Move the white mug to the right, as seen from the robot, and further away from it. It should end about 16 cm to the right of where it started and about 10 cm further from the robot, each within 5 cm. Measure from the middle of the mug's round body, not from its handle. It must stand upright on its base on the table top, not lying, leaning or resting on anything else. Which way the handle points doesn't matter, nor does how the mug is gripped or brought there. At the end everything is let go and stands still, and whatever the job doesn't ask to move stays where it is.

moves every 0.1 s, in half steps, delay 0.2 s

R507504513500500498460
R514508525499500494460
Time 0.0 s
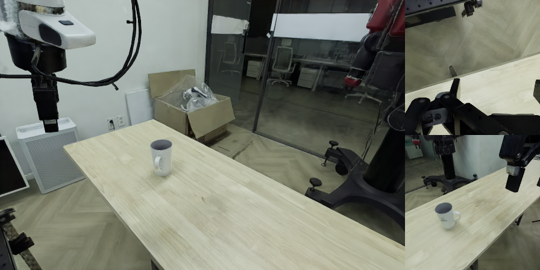C528 R427548343476596513447476581088e389440237

R527516555499500490460
R538524580497500486469
R554534608496500483479
R566544629494500483488
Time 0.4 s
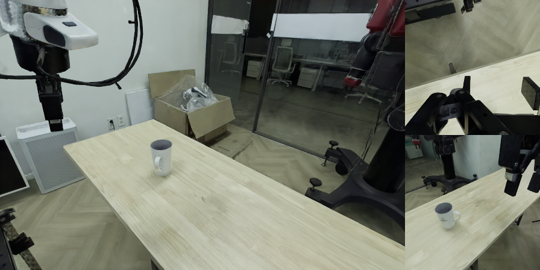C528 R429549348480597514446477581055e392438242

R575552644494500483500
R578558650494502483500
R580564654494502483500
R577564656494502483500
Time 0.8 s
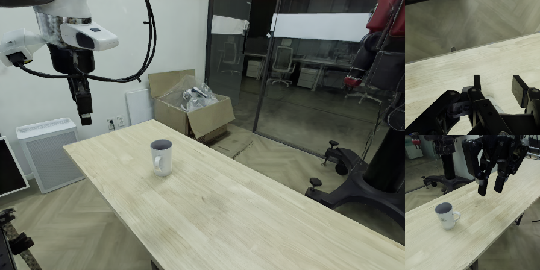C528 R438555365490599512443484581044e401436260

R575566656494502483500
R575568656496502483500
R573572656498502484500
R572576654498502484500
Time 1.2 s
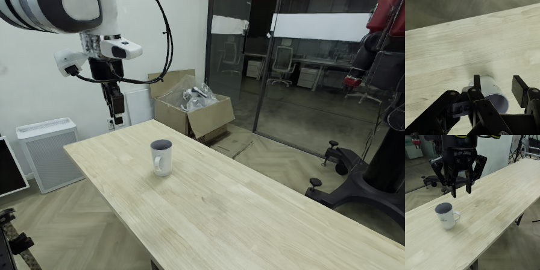C528 R448563384500600508442493581044e415439281

R568582649497502486500
R566588645498502484500
R560584626498502484500
R554580610498502484500
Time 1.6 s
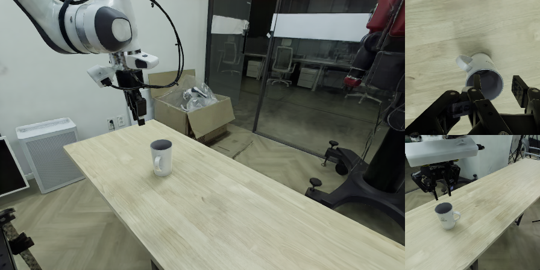C528 R457574404507599507442499581044e426449299

R542562582497502486500
R534546564497502486500
R524524541499502488500
R518508524499502492500
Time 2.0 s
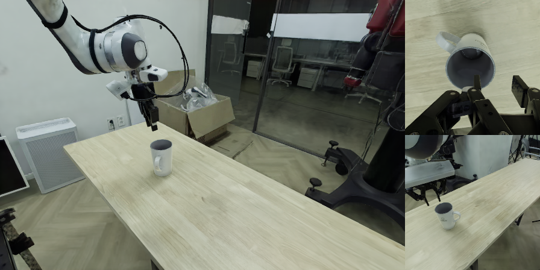C528 R463585416513599506442503581044e430459312

R513498511499502494500
R514494505
R512494501
R510496501
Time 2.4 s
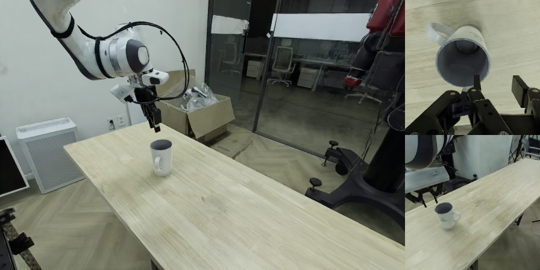C528 R464587419515599507442503581044e431463315

R506498499
hold
hold
hold
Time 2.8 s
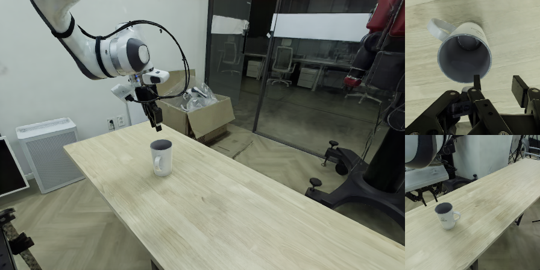C528 R465586419517598506442505582044e430463315

hold
hold
hold
hold
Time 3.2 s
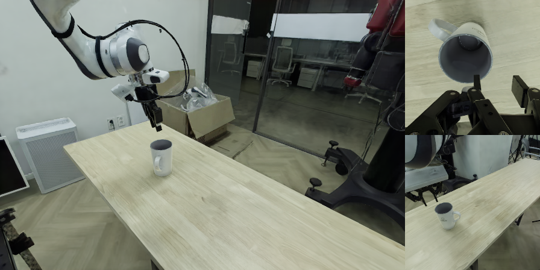C528 R465587419517598505443506582044e430463316

R496510498
R495522493
R493546491
R493560491
R492552495
R496550500
R500542504506498501500
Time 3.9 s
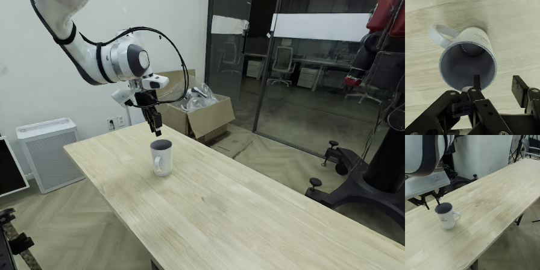C528 R464593417517598503443508582044e431465317

R503536506506498501500
R503530508506498501500
R503524510506498501500
R503520512508498499500
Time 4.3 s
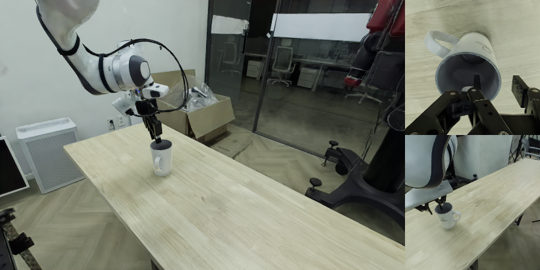C528 R465599416517599502443508581044e431468319

R503520514508498499500
R501520512506500501500
R501520512506500501500
R501516512506500501500
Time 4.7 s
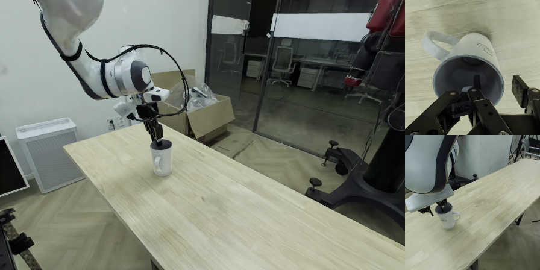C528 R465602416517598503442508581044e432470321

R501510512506500501500
R501506512508500501500
R501502512508498501500
R499502510508498501500
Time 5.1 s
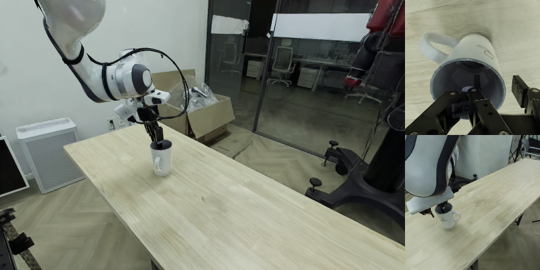C528 R465604417517598502443508582044e432471321

R499502510506498501500
R497502506
hold
hold
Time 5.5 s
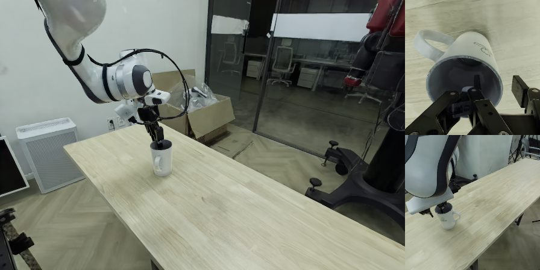C528 R465604418517598505442506581044e432471322

hold
R500500496
R498500496
R498498496
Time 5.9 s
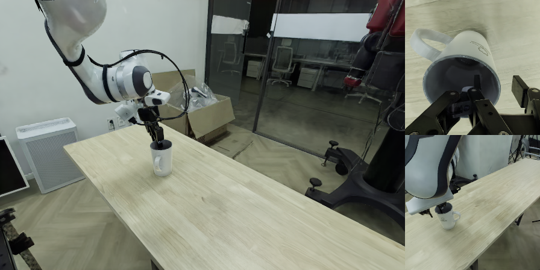C528 R465605418517598505442505581044e432472322

R498498496
hold
hold
R500496498
R500496498
R500496498
R500496498
R500496498
R500496498
R500496498
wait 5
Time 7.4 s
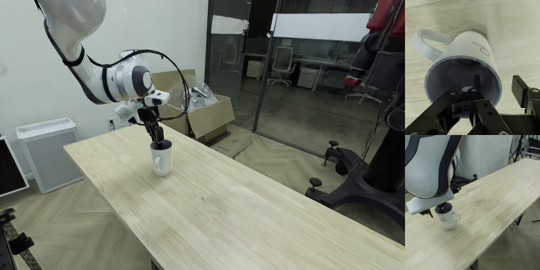C528 R465604418517598506442506581044e432471321

hold
R500500500500502500460
R500500500500502500460
R500500500500502500460
R500500500500502500470
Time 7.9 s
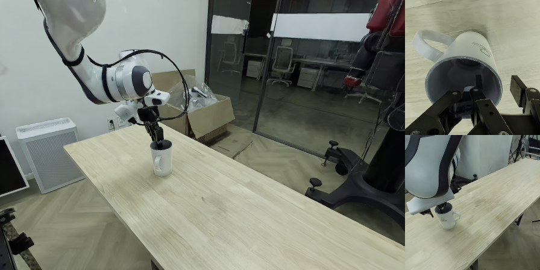C528 R465604418517598505442506581030e432471321

R498500502500500500479
R498500502500500500489
R498500502500500500494
R498500502500500500494
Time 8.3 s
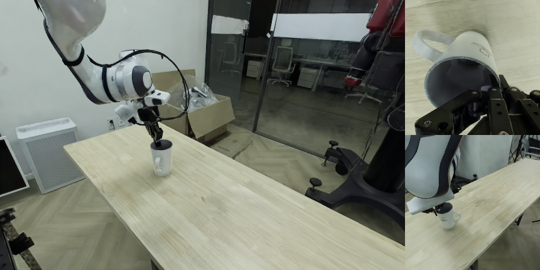C528 R465604418517598505442506581006e432471321

R498500502500500500494
hold
R500488500
R500476500
R512452499
R524432496
R557426489
R588428480
R615448475
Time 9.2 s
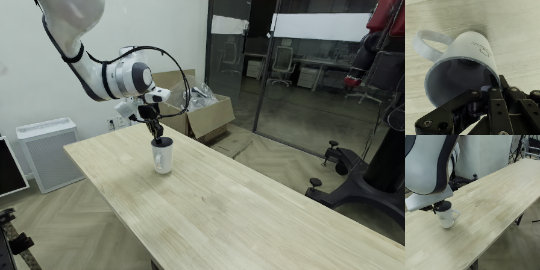C528 R467599419518598507442505582006e433469320

R629468474
R633482479
R632490485
R627496494
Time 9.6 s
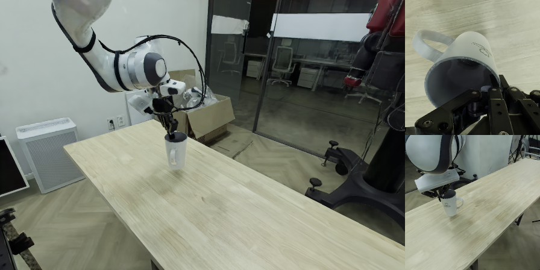C528 R485593414518598507443505582006e437468316

R623502500
R608510504
R596514507
R571518511
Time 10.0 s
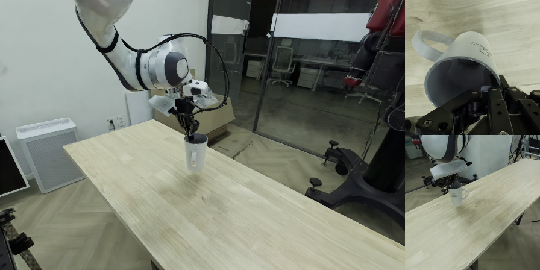C528 R502592411518598506443506582006e443470315

R553520513
R533514513
R521508514
R517502512
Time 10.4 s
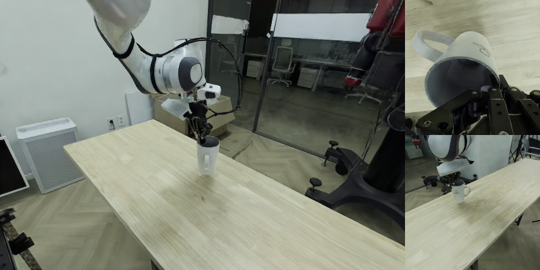C528 R510595410518598506442505582006e447474315

R515500510
R513498509
R513498509
R511500509
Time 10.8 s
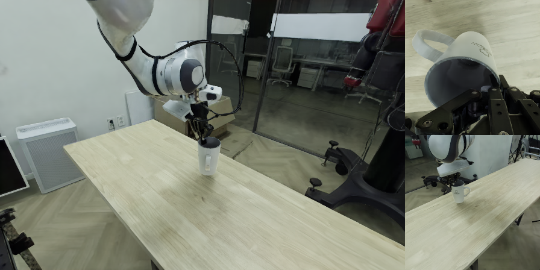C528 R511595411518598506442506581006e448475316

R509500507
R506502505
hold
hold
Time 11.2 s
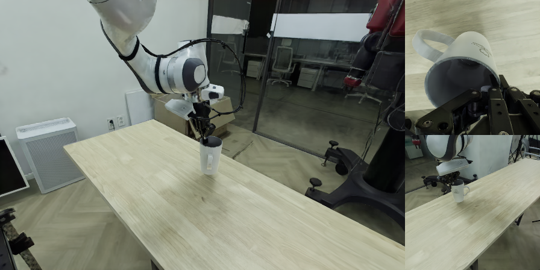C528 R512595412518598505442506581006e448477316

hold
R496498500
R496498498
R498498498
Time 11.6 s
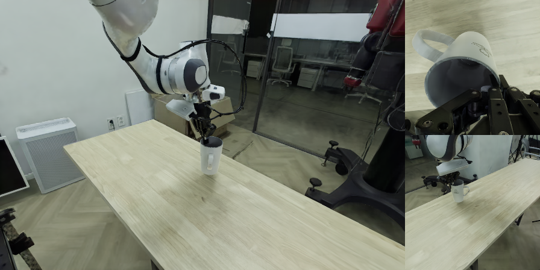C528 R512595412517598506442505581006e449477316

R498498496
R498498496
R498510496
R498522496
R498532496
R500538498
R502536500
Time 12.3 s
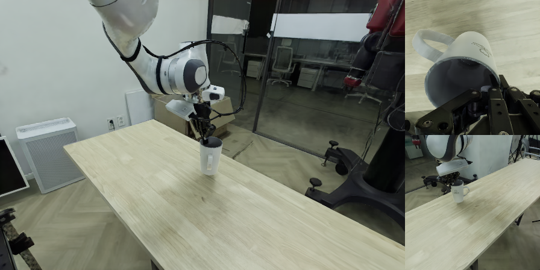C528 R512597412516599505442506581006e449478317

R506526505
R507520509
R511518511504502496494
R511520511507502495494
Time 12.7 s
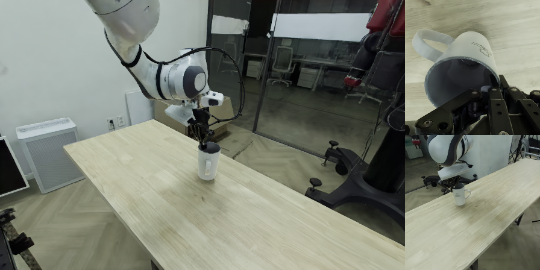C528 R511601410515599503442506581006e449480317

R511524511507502495494
R511520511505502494494
R511516509505502494494
R513510511505502494494
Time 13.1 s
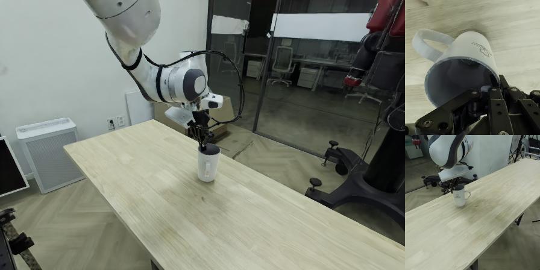C528 R510603410515599504442506581006e450481318

R513506511505502494494
R513506511505502494494
R513506511505502494494
R511506509505502494494
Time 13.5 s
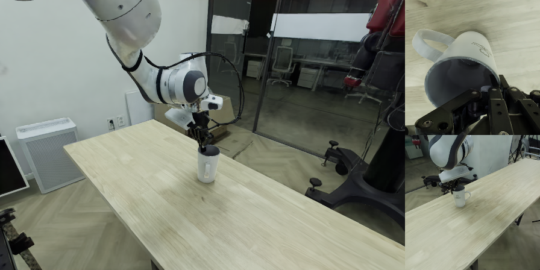C528 R511604411515599504442506581006e450481318

R508506505
R504506502
R500506500
R498504500
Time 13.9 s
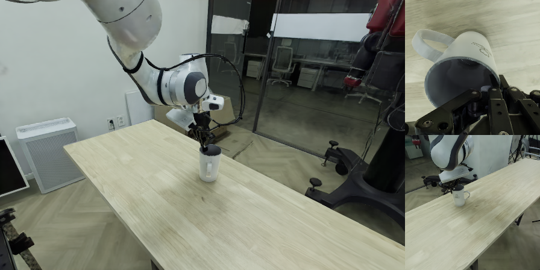C528 R512604412517598506442505582006e450482318

R500504500
R500504498
R500504498
R500504498
